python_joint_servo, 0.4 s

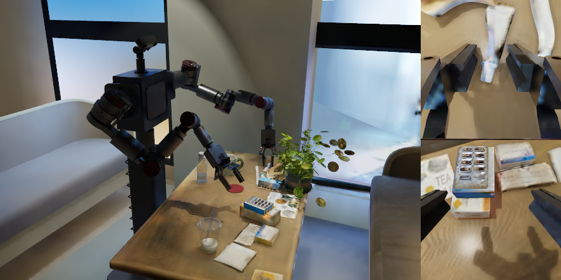R joints 140 -93 -98 -89 -23 102 35, 552 -284 140, 67 -24 -70, -34 -94 -1, 81. L joints 17 79 -38 -24 -72 73 64, 583 266 20, 10 -34 -94, -99 -11 -7, 32. Camera 936 -1680 880, -32 88 -34, 94 34 0
right.servo_j([2.440, -1.621, -1.715, -1.552, -0.395, 1.776, 0.604])
right.gripper.move(0.081)
left.servo_j([0.292, 1.381, -0.668, -0.412, -1.255, 1.275, 1.115])
left.gripper.move(0.032)

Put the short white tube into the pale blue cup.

right.servo_j([2.438, -1.623, -1.718, -1.545, -0.399, 1.774, 0.609])
right.gripper.move(0.082)
left.servo_j([0.292, 1.361, -0.669, -0.459, -1.253, 1.295, 1.094])
left.gripper.move(0.008)
